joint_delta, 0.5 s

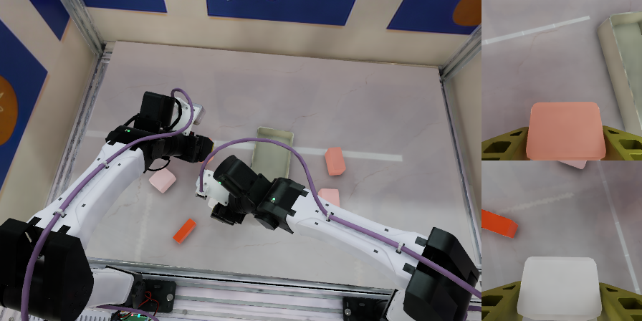R joints 60 108 80 -30 -5 -13, 226 112 98, 18 50 -85, 96 -27 5, 46. L joints -10 89 61 -31 20 2, 360 180 117, 41 -42 -81, -35 -89 29, 46. Camera 40 59 802, 38 2 -92, 8 -100 1

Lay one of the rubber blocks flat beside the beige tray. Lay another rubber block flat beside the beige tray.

R480439497278536427485 L454561597338443334485
